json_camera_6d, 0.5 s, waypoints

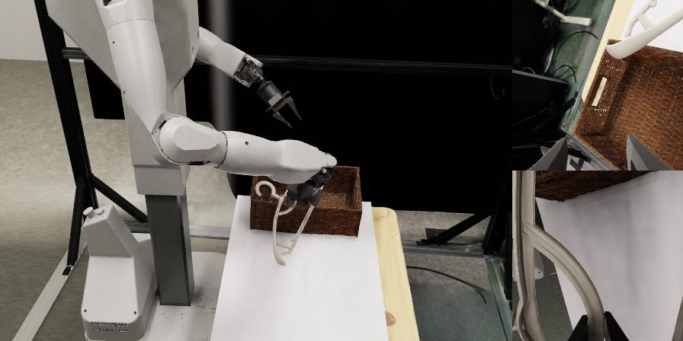R 116 104 1701, -33 53 78, 85 53 -1, 10. L 127 -162 1838, 66 75 2, -75 66 11, 38. Base. Camera 1277, 0 -83 -56
{"right": {"position": [0.116, 0.104, 1.701], "rotation": [0.420, -0.662, 0.621, 0.847, 0.532, -0.006], "gripper": 0.010}, "left": {"position": [0.127, -0.162, 1.838], "rotation": [-0.066, 0.087, -0.994, -0.748, 0.655, 0.107], "gripper": 0.038}, "base": [0.000, 0.000, 0.000]}

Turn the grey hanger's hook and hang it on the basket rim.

{"right": {"position": [0.135, 0.076, 1.759], "rotation": [0.653, -0.572, 0.496, 0.666, 0.746, -0.016], "gripper": 0.000}, "left": {"position": [0.083, -0.129, 1.800], "rotation": [-0.293, 0.201, -0.935, -0.771, 0.529, 0.355], "gripper": 0.038}, "base": [0.000, 0.000, 0.000]}
